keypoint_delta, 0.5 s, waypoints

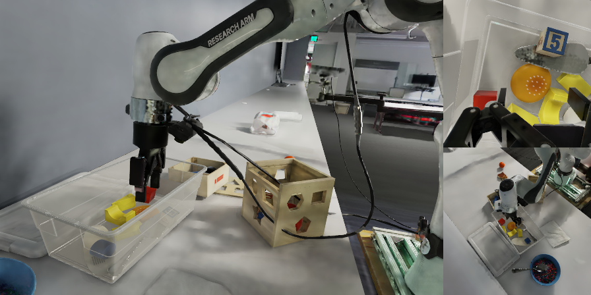R -147 295 577, -3 100 -6, -13 -7 -99, 79. Camera 357, 2 29 96, 100 -8 0

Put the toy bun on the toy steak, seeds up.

R502549499502499510497503502
